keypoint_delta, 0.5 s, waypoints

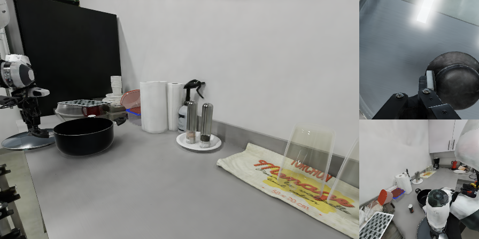R -698 331 806, -1 100 -2, -88 0 48, 47. Camera 391, 1 30 95, 100 -3 0

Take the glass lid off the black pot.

R498504498465500524536499486
